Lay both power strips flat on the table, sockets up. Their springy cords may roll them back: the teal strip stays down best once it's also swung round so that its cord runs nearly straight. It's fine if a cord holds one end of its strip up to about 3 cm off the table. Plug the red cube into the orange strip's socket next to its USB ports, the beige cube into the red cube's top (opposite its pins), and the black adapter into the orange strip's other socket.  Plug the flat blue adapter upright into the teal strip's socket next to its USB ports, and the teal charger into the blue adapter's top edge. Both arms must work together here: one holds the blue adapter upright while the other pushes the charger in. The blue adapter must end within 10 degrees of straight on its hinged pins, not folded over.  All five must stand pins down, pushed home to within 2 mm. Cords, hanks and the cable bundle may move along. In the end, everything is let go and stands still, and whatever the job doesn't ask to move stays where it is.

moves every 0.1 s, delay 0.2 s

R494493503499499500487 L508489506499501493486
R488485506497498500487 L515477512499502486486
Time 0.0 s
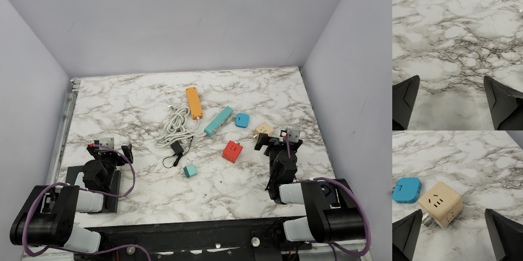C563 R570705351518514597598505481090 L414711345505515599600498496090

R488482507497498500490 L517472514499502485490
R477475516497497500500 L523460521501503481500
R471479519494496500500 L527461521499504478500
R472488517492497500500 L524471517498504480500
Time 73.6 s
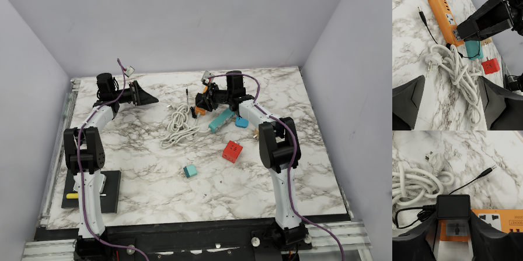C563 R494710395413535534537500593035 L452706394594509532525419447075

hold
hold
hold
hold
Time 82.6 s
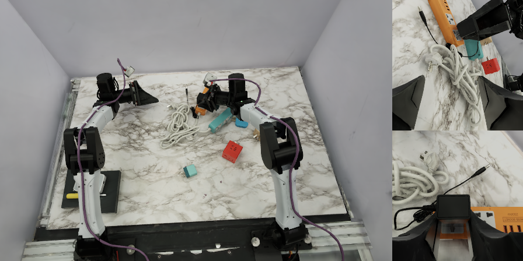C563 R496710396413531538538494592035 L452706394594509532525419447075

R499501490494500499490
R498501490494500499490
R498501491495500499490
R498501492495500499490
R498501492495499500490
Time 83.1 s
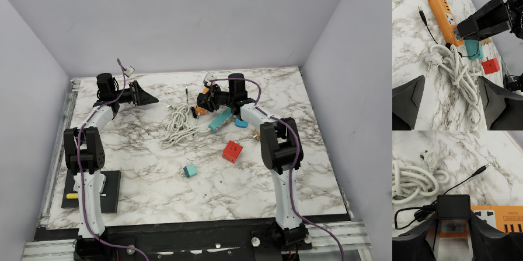C563 R496710396414532539539494592035 L452706394594509532525419447075

R498502493496499500490
R497501495
R497501496
R497501497
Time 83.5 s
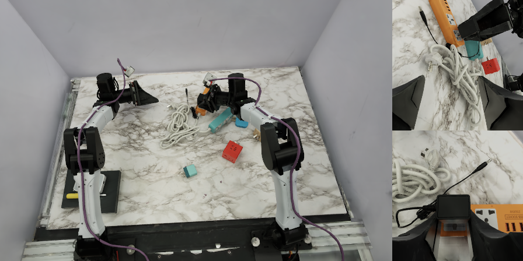C563 R496710395415535539540496592035 L452706394594509532525419447075

R497501497
R497501497
R497501497
R497501497
R497501497
R497501497
R497501497
R497501497
R496501497
R494501497
R494501497
R493501496
R494502497
R494503497
R494504497
R493505497
R493506498
R493507498
R493507498
R494509498
R493510498
R493511498
R493513498
R493514498
R493514498
R493514498
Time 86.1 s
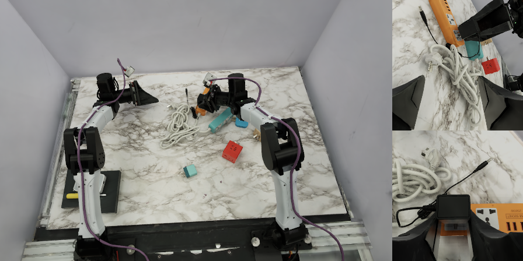C563 R496710395415535539540497592035 L452706394594509532525419447075

R493514498
R494514498
R494514498
R494514498
R493514498
R493514498
R494514498
R494514498
R493514498
R493514498
R494514498
R493513499
R492512499
R492511501
R492510502
R492509502
R492508503
R492507504
R492507505
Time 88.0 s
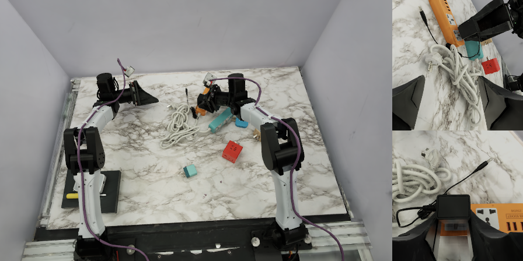C563 R496710395415535539540497591035 L452706394594509532525419447075

R492507505
R492507506
R493507506
R494507506
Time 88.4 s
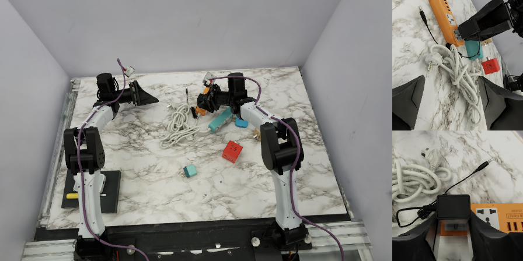C563 R496710395415536538540498591035 L452706394594509532525419447075

R495507505
R497507505502498501490
R497507505502498501490
R497507505502498501490
R496507505502498501490
R496507505502498501490
R496508505502498501490
R496507505502498501490
R497507505502498501490
R496507505502498501490
R497507505502498501490
R497507505502498501490
R497507505502498501490
R496508505502498501490
R496507505502498501490
R499496504502499501490
R502485503502500501490
R500481504
R499477505
R498477508504500502490
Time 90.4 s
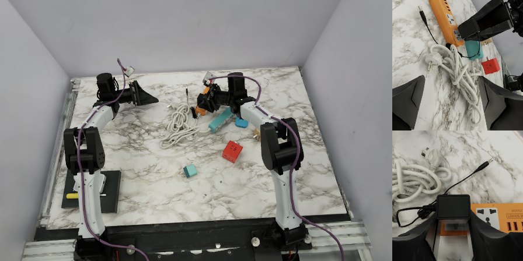C563 R496710394415537538540499591035 L452706394594509532525419447075

R496476512505500502490
R496479512506500502490
R496482512507500502490
R496484513508500503490
